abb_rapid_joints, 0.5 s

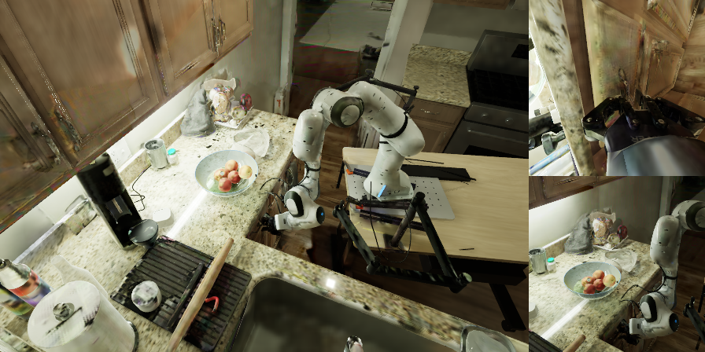R joints 10 50 19 -120 -128 128 68, 540 204 -123, 72 -24 -65, -62 20 -76, 30. Camera 439 1014 1027, 8 -71 -70, -99 -11 0
MoveAbsJ [10.1,50.2,19.0,-120.4,-127.5,127.6,67.8], vmax, fine, tool0;
g_MoveTo 30.1;

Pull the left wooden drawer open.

MoveAbsJ [10.2,50.6,18.8,-119.6,-128.4,127.4,67.8], vmax, fine, tool0;
g_MoveTo 29.7;
